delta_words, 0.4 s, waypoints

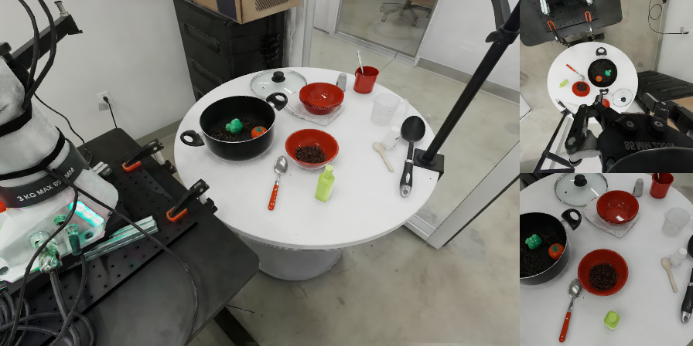R -149 60 653, -4 99 15, -52 -15 84, 88. Camera 614, -3 75 66, 100 4 0

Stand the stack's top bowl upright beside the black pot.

R right 31 down 37 away 13 tipnear 1 cw 6 tipleft 1
